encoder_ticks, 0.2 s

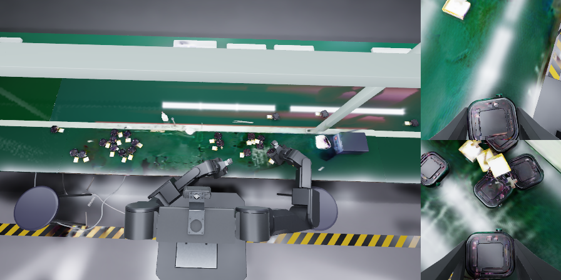R joints -7 50 2 -77 -48 59 51, 384 -395 39, 36 46 -81, 77 -64 -2, 45. L joints 14 -3 -50 102 20 -15 -76, 284 -120 28, 17 -52 -83, -93 -35 3, 47. Camera 30 -42 1261, 33 0 -95, 3 -100 1
1966,2622,2068,1168,1500,2720,2630,45,2207,2018,1478,3208,2272,1880,1182,47

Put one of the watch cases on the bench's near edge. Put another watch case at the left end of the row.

1970,2643,2068,1138,1471,2711,2653,35,2230,2022,1464,3238,2288,1890,1159,35
